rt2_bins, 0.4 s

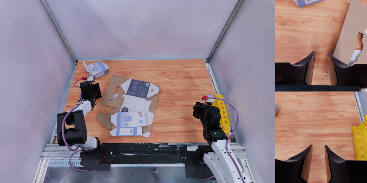R 273 -292 129, 92 1 -39, 1 -100 1, 30. L 385 367 75, 82 7 -56, 14 -99 8, 31. Camera -146 34 953, 53 5 -85, 6 -100 -2

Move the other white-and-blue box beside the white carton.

0 128 128 128 128 128 128 167 153 141 119 157 113 157 147
